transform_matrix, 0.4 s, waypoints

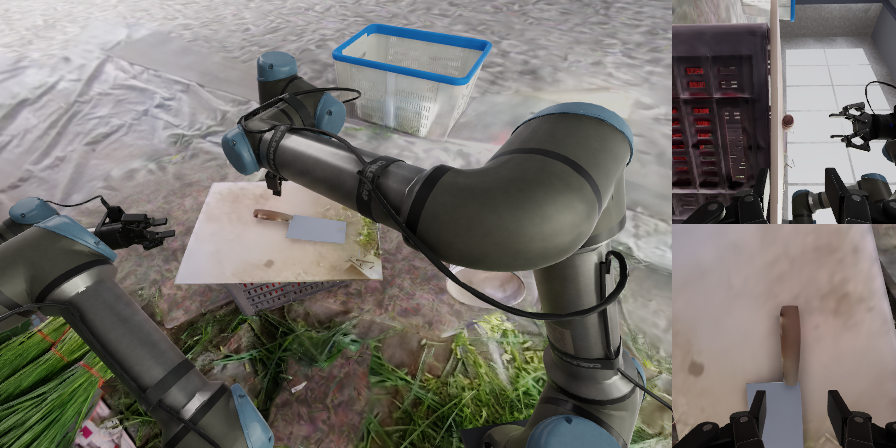R 642 97 409, 6 17 -98, 94 -33 0, 53. L 656 445 287, 7 -100 0, 0 0 100, 49. Camera 15 7 966, 64 -5 -76, -13 -99 -4
right matrix: 0.327 0.943 0.062 0.642 0.929 -0.332 0.165 0.097 0.176 0.003 -0.984 0.409; gripper: 0.053
left matrix: 0.998 0.001 0.070 0.656 0.070 -0.005 -0.998 0.445 -0.001 1.000 -0.005 0.287; gripper: 0.049

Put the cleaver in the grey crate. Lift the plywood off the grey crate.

right matrix: 0.306 0.951 0.050 0.647 0.936 -0.310 0.165 0.107 0.172 -0.004 -0.985 0.363
left matrix: 0.998 0.001 0.069 0.658 0.069 0.004 -0.998 0.420 -0.002 1.000 0.004 0.260; gripper: 0.048
